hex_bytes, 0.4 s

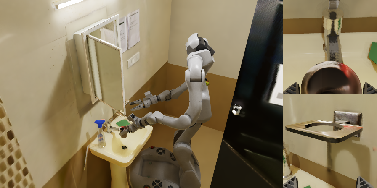R -88 1350 1769, -95 26 -15, -16 -1 99, 78. L -144 1402 1514, -63 69 36, 50 0 86, 85. Camera 1474, 0 56 83, 100 0 0

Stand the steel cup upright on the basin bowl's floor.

80080080080080080056B5D87309C2890803779A25
